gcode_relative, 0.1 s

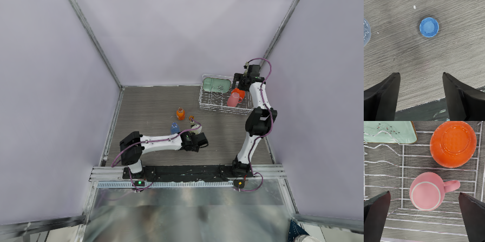R 529 -377 201, 70 -3 -72, -14 -99 -10, 87. L 151 -28 99, 51 -15 -85, -32 -95 -2, 55. Camera -169 17 958, 50 1 -87, -1 -100 -2

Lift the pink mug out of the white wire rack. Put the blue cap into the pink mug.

T1 G91 G1 X3.5 Y-3.2 Z-0.9 A-0.3 B0.1 C-0.2 S87.0
T2 G91 G1 X3.3 Y-1.3 Z-3.9 A0.0 B0.0 C0.0 S54.4
